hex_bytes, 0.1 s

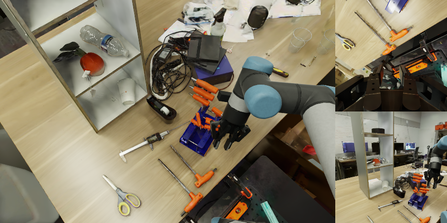R 168 792 285, -24 85 -48, 96 26 -3, 30. Camera 1048, -1 89 46, 100 2 0

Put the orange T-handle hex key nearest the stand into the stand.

84F8018697D78567B1A4F
